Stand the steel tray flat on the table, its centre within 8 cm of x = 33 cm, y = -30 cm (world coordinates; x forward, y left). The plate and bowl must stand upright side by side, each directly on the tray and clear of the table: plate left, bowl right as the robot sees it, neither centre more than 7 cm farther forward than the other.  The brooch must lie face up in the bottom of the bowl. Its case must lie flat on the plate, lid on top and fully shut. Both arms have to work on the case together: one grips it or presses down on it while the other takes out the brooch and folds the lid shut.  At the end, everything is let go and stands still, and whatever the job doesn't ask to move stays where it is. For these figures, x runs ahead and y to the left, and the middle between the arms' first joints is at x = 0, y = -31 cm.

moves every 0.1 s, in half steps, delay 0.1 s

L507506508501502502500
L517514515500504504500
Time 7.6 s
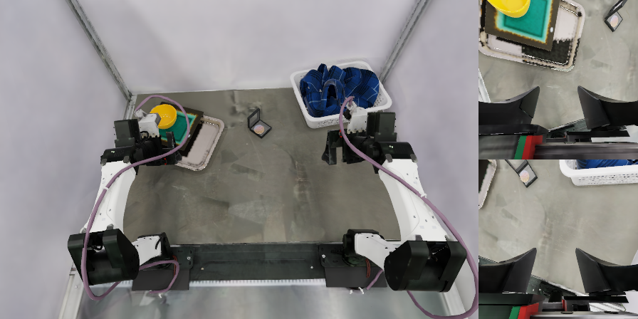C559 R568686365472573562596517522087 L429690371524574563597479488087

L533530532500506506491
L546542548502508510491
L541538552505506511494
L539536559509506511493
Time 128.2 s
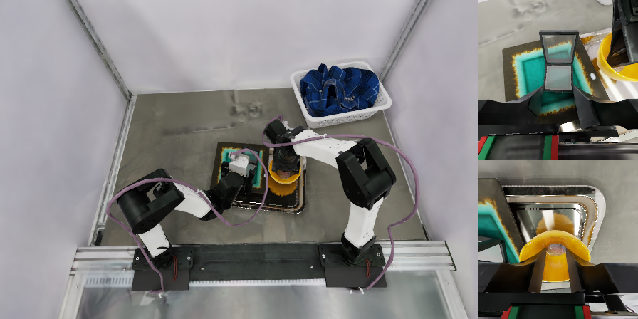C559 R532725370506596527599498484043 L492722369534540585593501463067

R497506499501500502514
R497504499501500502510
R497502499501500502508
R501502497
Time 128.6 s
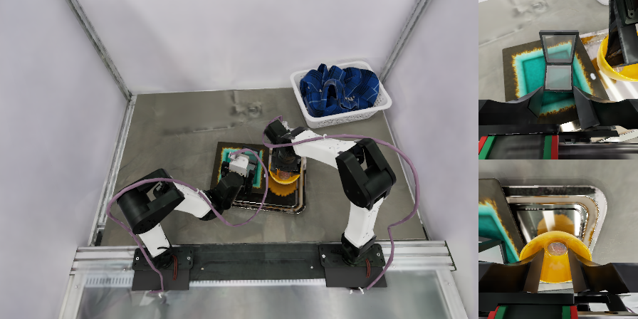C559 R531725370506596527599499483052 L492722369534540585593501463067

R500502496
R500502496
R500502496
R501502497
R500496496
R498488496
R499468498
R499448498
R499422498
R498402501
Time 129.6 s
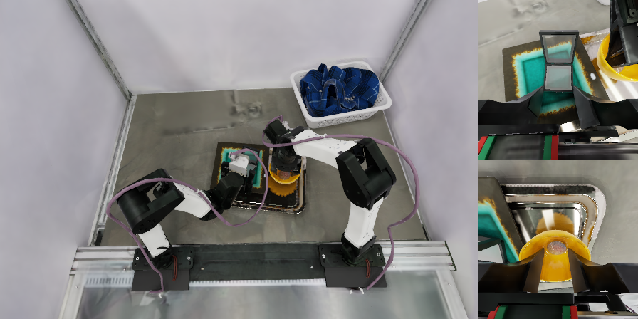C559 R531723370507596526599497483052 L492722369534540585593501463067

R495382504502500504468
R494372502501500502468
R480396521495500513471
R468424537488502522492
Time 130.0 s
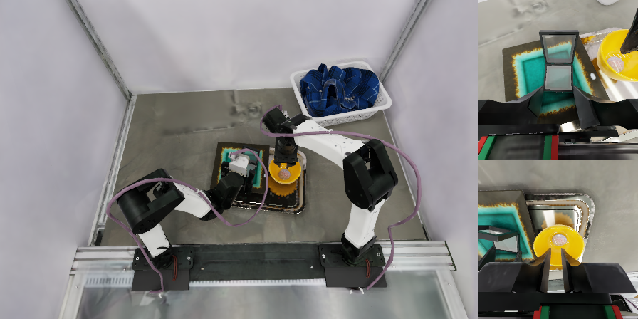C559 R529709374505596528599500483018 L492722369534540585593501463067

R475460528484500519495
R471490536476500521495
R468502537472500522495
R463492541478500524500
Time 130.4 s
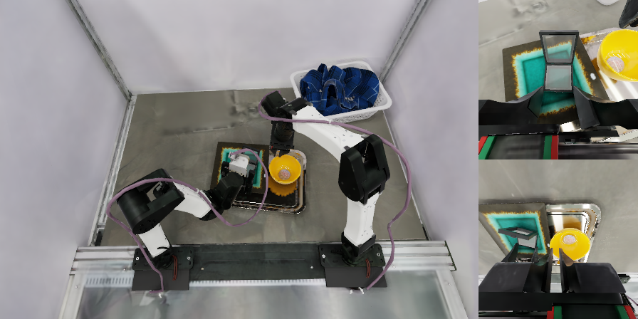C559 R522705381495598522598510481009 L492722369534540585593501463067

R458488550480500530500
R456488546479498532500
R460486540482498529500
R462500529484498524492
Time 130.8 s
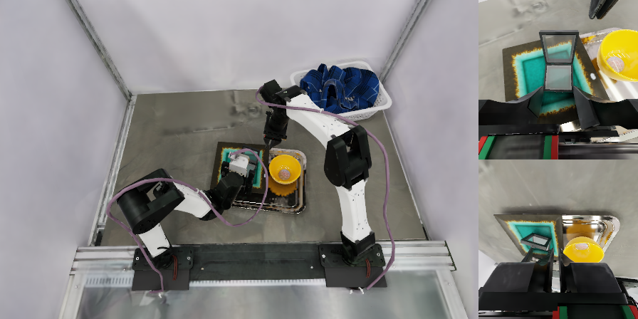C559 R515706392481597515595522478008 L492722369534540585593501463067

R466510512483496518492
R469508508487498516500
R473510509490498513500
R477508503492498512500
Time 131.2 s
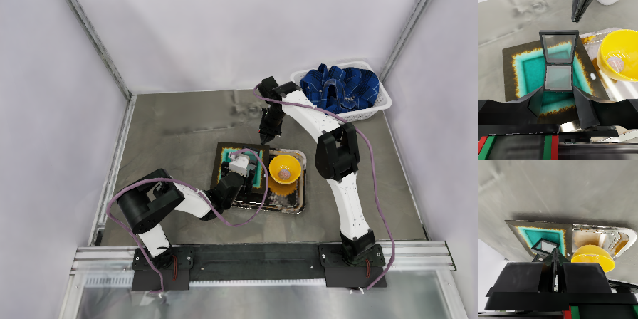C559 R511711394476597509594526477000 L492722369534540585593501463067

R480502504496500510500
R480500504497500510500
R479498506499500509500
R480498508501500508500
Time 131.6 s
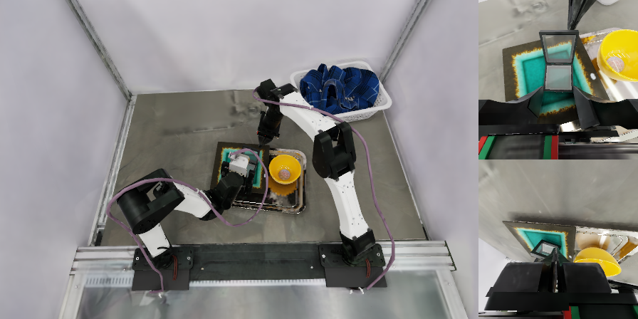C559 R510713394474596506593527475000 L492722369534540585593501463067

R478500509501498508500
R478498509502498510500
R479496511502498510500
R480492510502500510500
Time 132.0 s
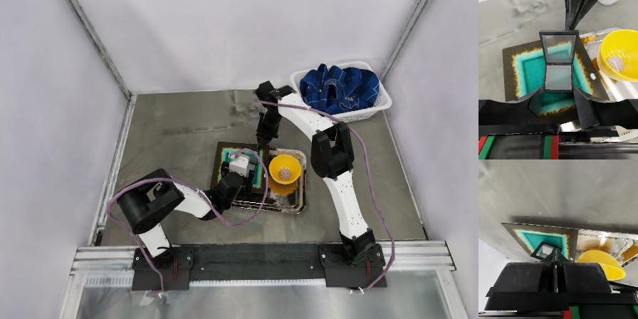C559 R508715394473596505593527475000 L492722369534540585593501463067

R484490509503500507500
R486486508503498507500
R486484508503498507500
R488486507503498507500
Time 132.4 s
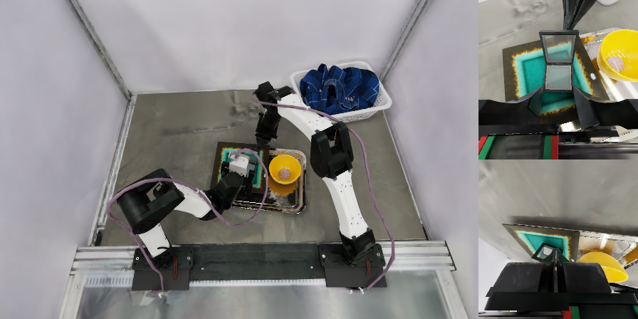C559 R508716395473596506593528475000 L491722369534540585593501463067

R488486507503498507500
R488486507503498507500
R490486506502498506500
R489486505502498506500
R492486506502498506500
R493488503
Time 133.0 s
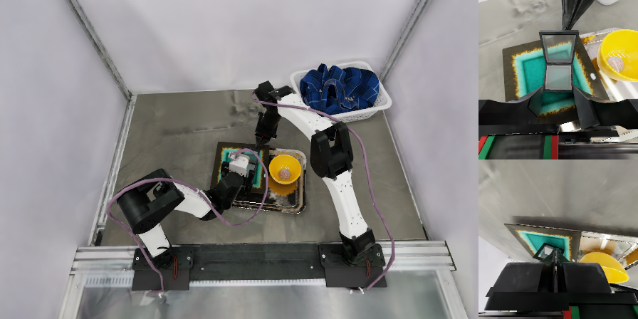C559 R507716395472596506592529475000 L491722369534540585593501463067

R493488503
R493488503
R493488503
R495490504
R496494502
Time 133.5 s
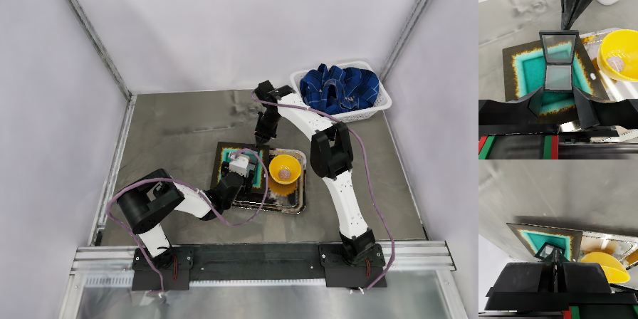C559 R506715396470595507592531475000 L491722369534540585593501463067

hold
hold
hold
R500500496500500500509 L499502498500500500509
R500498494
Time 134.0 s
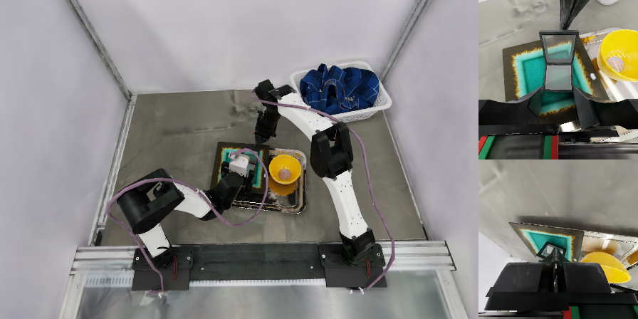C559 R506714396470595507592531475000 L491722369534540585593501463067

R497498488
R495496483
R494494479
R495486478
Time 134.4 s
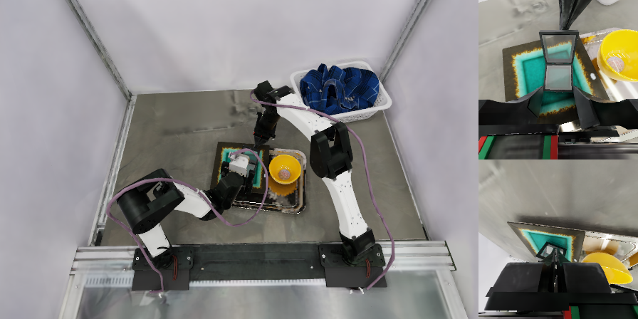C559 R505716394470595505592530476000 L491722369534540585593501463068

R494478481
R497470482
R497464488505502502500
R495458489508502503500
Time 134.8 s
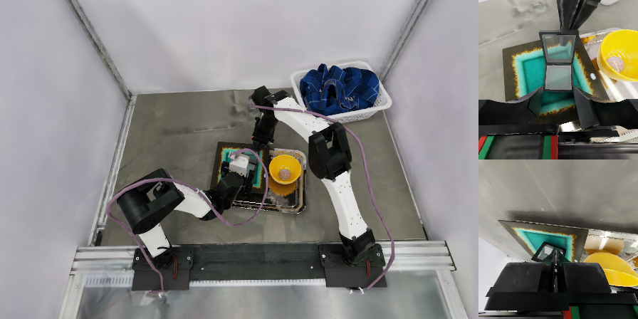C559 R504718391471596503593529475000 L491722369534540585593501463068

R497458488508502503500
R496460484508502503500
R498460486507502501500
R497464486507502501500
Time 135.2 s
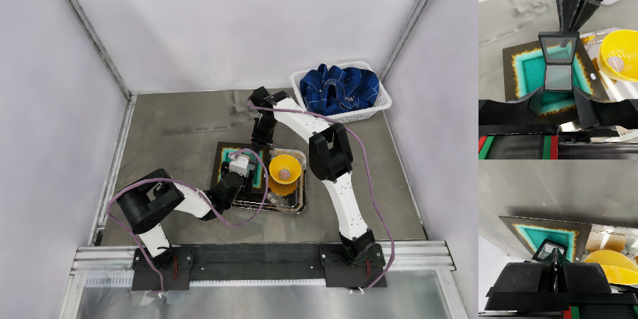C559 R503716389471596503592529476000 L491722369534540585593501463068

R498466486507502501500
R499468483507504501500
R501468487507504501500
R499466487507504501500
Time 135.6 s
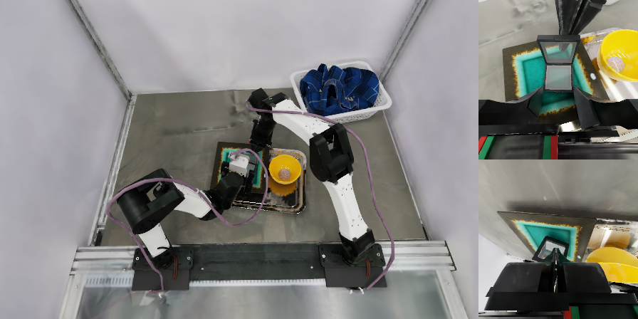C559 R502716387470596503592529476000 L491722369534540585593501463068

R497468488507502501500
R499470483507502501500
R501472487507502501500
R501470487507502501500
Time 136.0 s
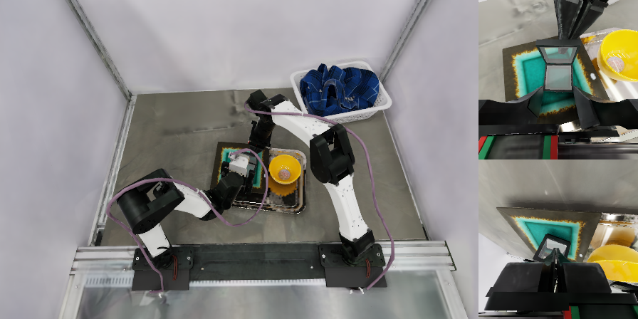C559 R501716384470595502592529476000 L491722369534540585593501463068

R500468489509504501500
R498470486509504501500
R500472485507504501500
R499472487507502501500
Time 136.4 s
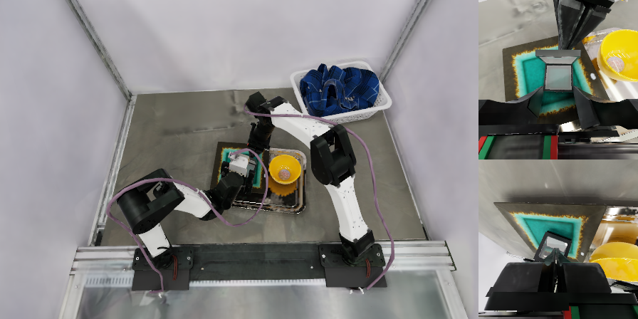C559 R499715382470595502592530476000 L491722369534540585593501463068

R502472488509502501500
R501474487509504501500
R501474487507504501500
R499474487509504501500
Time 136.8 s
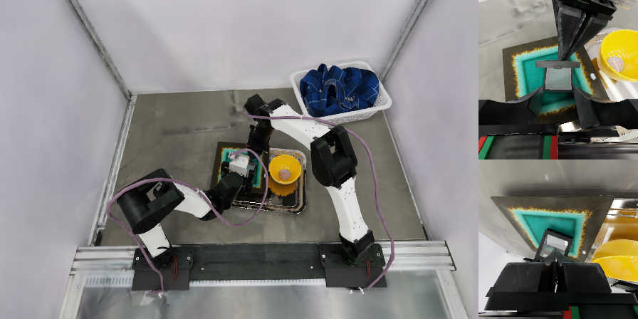C559 R498716380470595502592530476000 L491722369534540585593501463068

R501476491509504501500
R504478488508504499500
R503478490508502499500
R503478492508502499500
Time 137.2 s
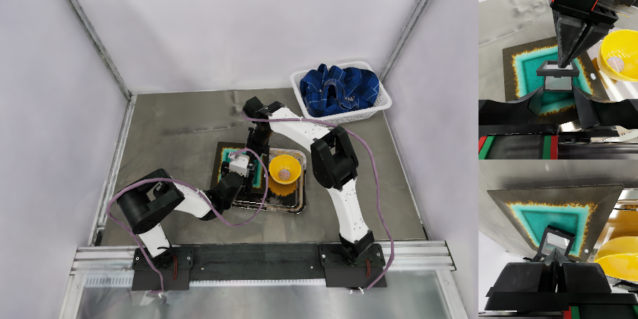C559 R497716378470595502592530476000 L491722369534540585593501463068

R503480490509504501500
R504484488508504499500
R504482490509504501500
R504480494509504501500
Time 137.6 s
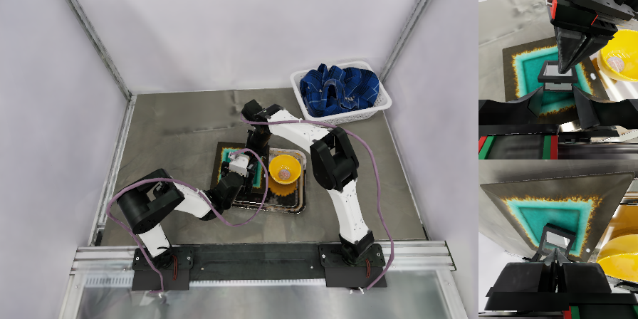C559 R496717375470595502592530476000 L491722369534540585593501463068

R504484494509504501500
R504484494509504501500
R504484494509502501500
R504486494509502501500
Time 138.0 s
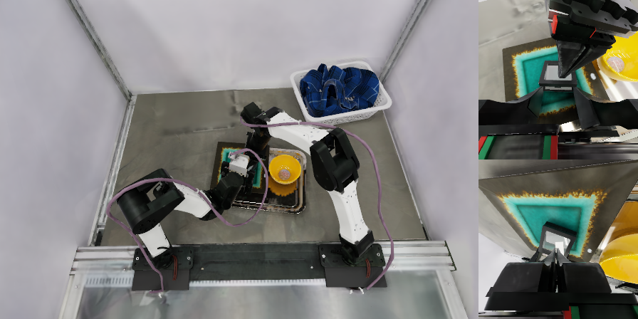C559 R496718374470595502592530476000 L491722369534540585593501463068

R503486497509504501500
R504488494509504501500
R503486497509504501500
R504492494508502499500
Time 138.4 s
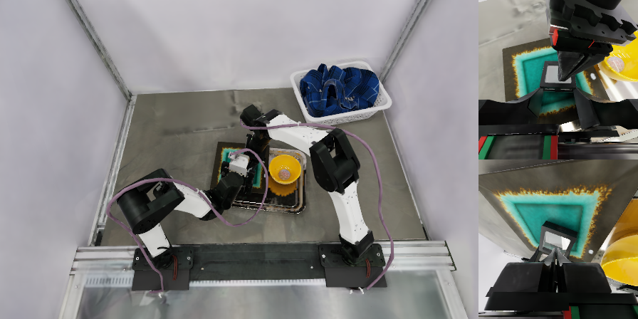C559 R495719373469595503592531475000 L491722369534540585593501463068

R503496492508502499500
R504502490506502498500
R504504490506502498500
R504508490
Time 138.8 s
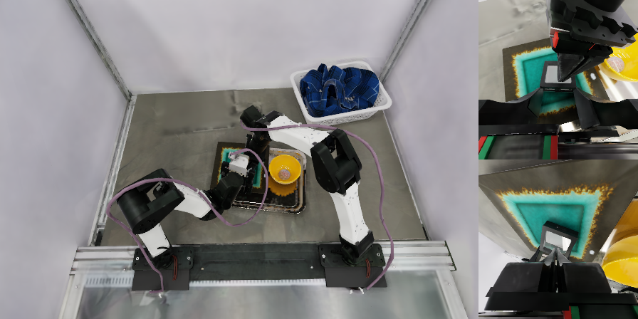C559 R495719373468595505592532476000 L491722369534540585593501463068

R504514488
R504520488
R504520488
R505526485
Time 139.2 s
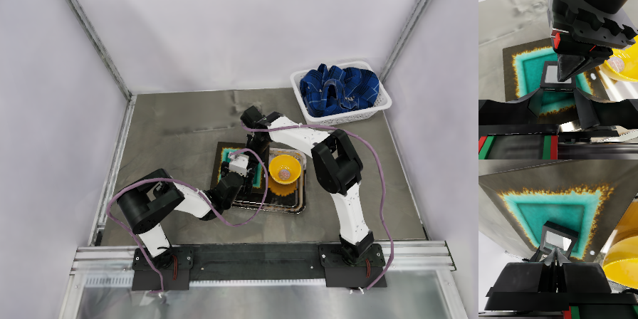C559 R495719373467594506591533476000 L491722369534540585593500463068

R505532485
R505538485500500494500
R505540485500500494500
R505544485500500494500
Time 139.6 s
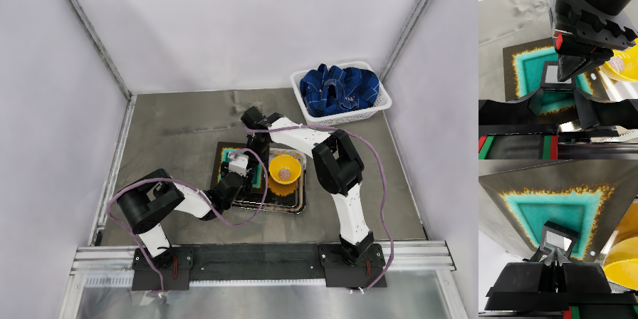C559 R495719373466594507591534476000 L491722369533540585593500464068

R507550486499500492500
R510548487499500492500 L502500499501504502509
R511544489499502492500
R513548490496502491500
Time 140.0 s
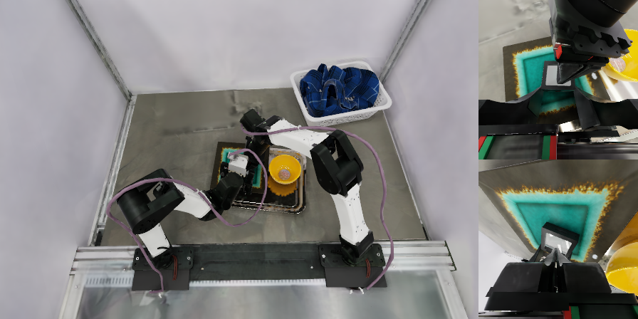C559 R494722372466594507591535477000 L491722368533541585593500464068

R514546492498502490500 L505496502
R514548492499502492500 L505496502
R515550494499502492500 L505496502
R514554492499502492500 L505496502
R515560494498502490500 L505496502
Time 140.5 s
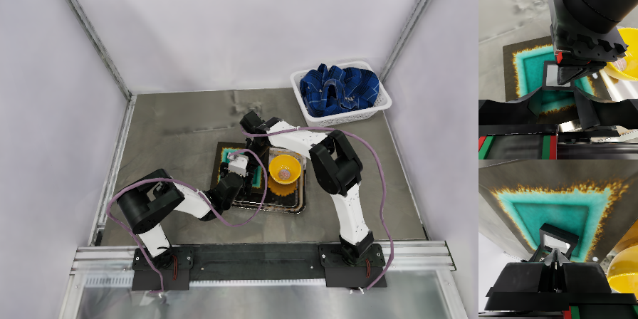C559 R494723372466594507591535477000 L491722368533541585593500464068

R514566492498502490500 L504496500
R514568492498502490500 L505496502
R500500500500500500500 L500500500500500500500
hold
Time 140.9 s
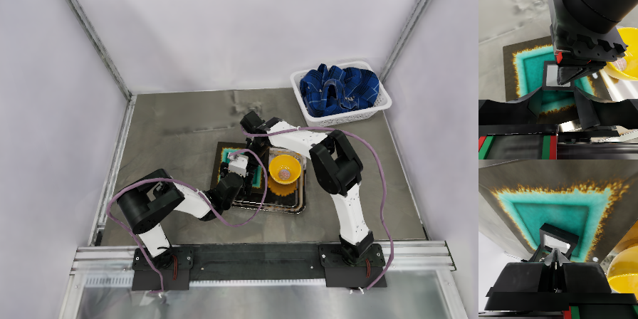C559 R494723372465593507591536477000 L491722368533541585593501464068

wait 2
R503504501
R505496502501500497490 L500500500500500500515
R505486502 L502500499500500500515
R512464504 L502500499499500498511
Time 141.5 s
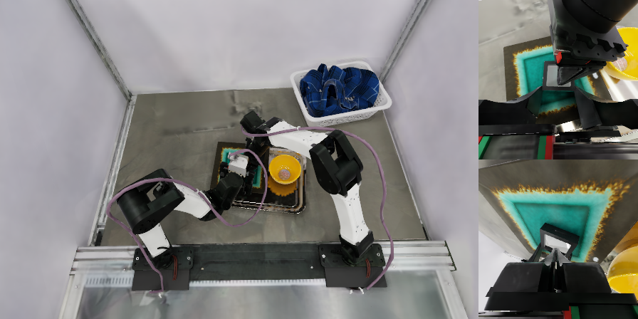C559 R493722372465593507590536477000 L490722369532541586593502464082

R520442502 L503502497
R540424499504496490514 L502496495
R559412495510492483511 L503492492
R556422494511492485509 L501492491
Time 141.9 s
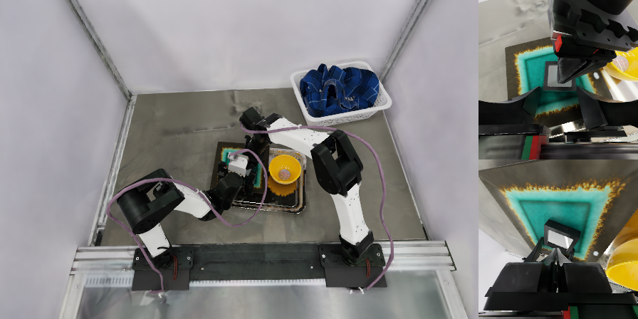C559 R495718372468594506592533478012 L490722369532541586593502464082

R569414494520490479514 L499480483
R579414492524488473515 L496466476
R579424492521490472511 L496462476
R588416492526486468516 L495440466501500493500
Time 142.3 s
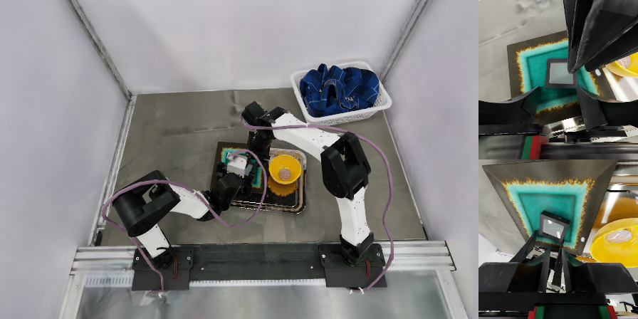C559 R502709371476597511596525485025 L487722366531544584593505464082

R596410491528484463515 L500416457504500490500
R604406485531482459525 L498398447505498487500
R608400484532480457515 L494388448507494484500
R593414484526482463515 L492406464508490482500
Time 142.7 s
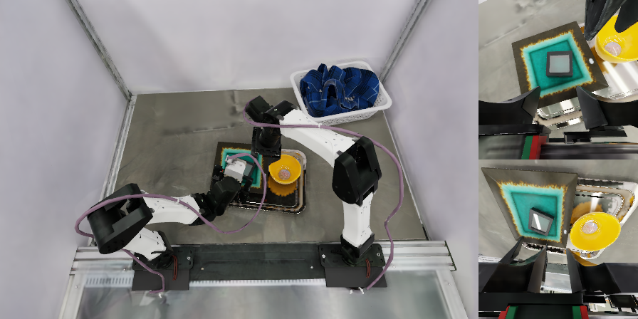C559 R512699370490597521599512494054 L485713357534546582591507459082

R577432488522486469506 L495424478506488482500
R557456492514492477500 L504442494505488481500
R541472494510496483500 L512448504507488480500
R531476496506498489500 L522442512509488475500
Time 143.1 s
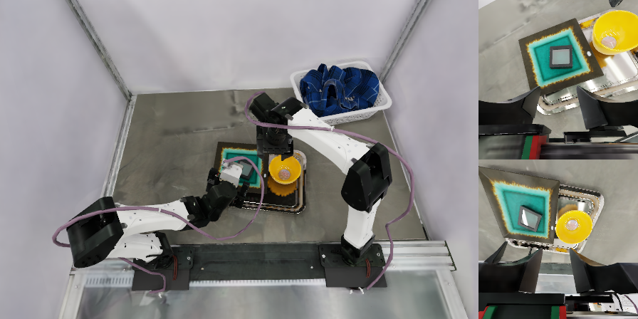C559 R519693368498596527600502500060 L481712353531550581591511459082

R525476498508498493500 L528436516512490471500
R523476499507498495500 L531432518513490469500
R522476500507498495500 L534430519514490466500
R521476498507498495500 L534428519514490466500
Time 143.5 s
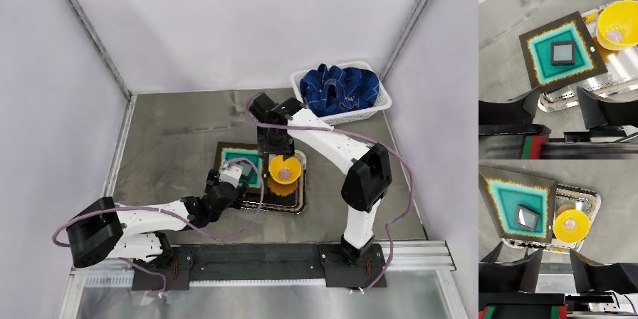C559 R519693368499596527600501500060 L480713352529551581591512459082

R521476498507500495500 L534428519514490466500
R522476500507500495500 L534430519514490466500
R520476501507500495500 L534428519514490466500
R520476501507500497500 L534428519514490466500
R520476501507500497500 L534428519514490466500
R520478501507500497500 L534428519514490466500
R520476501507500497500 L534428519514490466500
R520478501507500497500 L534432519513492469500
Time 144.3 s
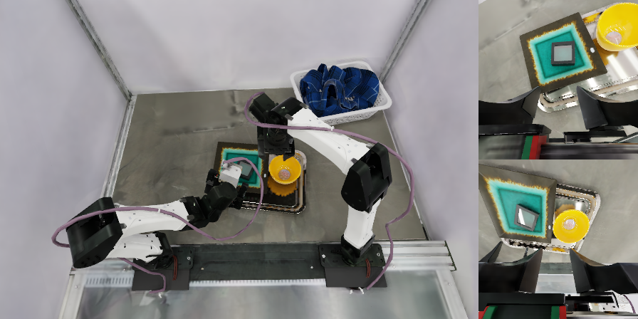C559 R520693368500596526600500501060 L481711353530549582592509461082

R520476501507500497500 L530446516512494476500
R520476501507500497500 L520468511508496484500
R520478501507500497500 L511486506505498491500
R520478501507500497500 L509490505503500492500
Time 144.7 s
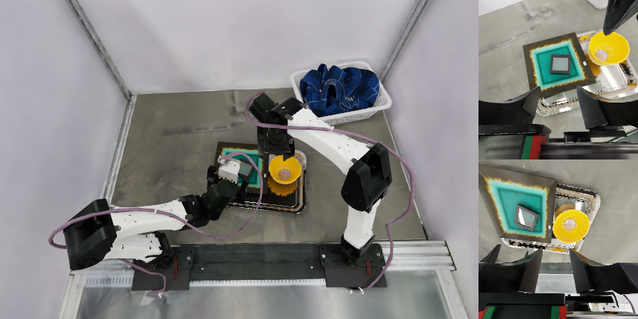C559 R520693368500596526600500501060 L484705354531543585593503464082

R520476501507500497500 L508492503502500495500
R519476499507500497500 L508492503
R519478499507500497500 L508494503
R520478501507500497500 L508494503
R520476501507500497500 L508494503
R520478501507500497500 L508492503
R520478501507500497500 L508494503
R520478501507500497500 L508494503
R520478501507500497500 L508494503
R519476499507500497500 L507494501
R519478499507500497500 L507494501
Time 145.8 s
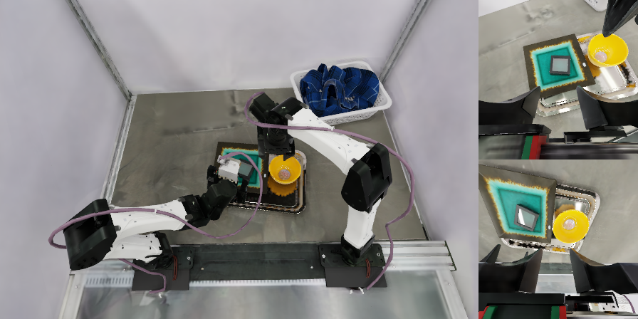C559 R520692368500596528600500501060 L484705355532542585593503464082

R516484498 L507494501
R514492497 L505496502
R512498497 L505496502
R512500497 L505496502
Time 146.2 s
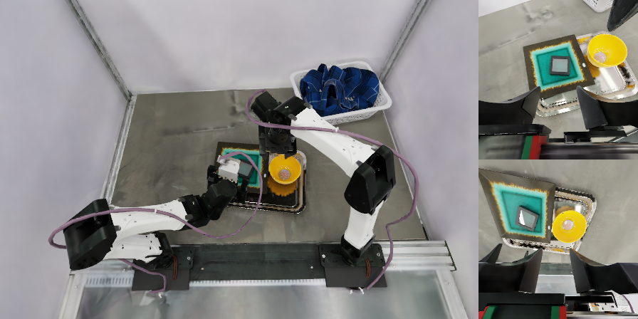C559 R521690368499595530600500501060 L484705355532542585593502464082

R512500497 L505496502
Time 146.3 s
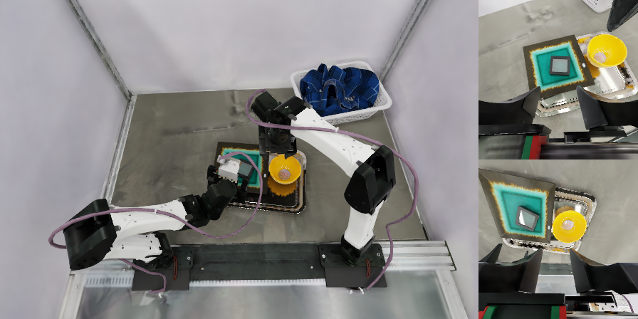C559 R521690368499595530600500501060 L484704355532542585593502464082

done
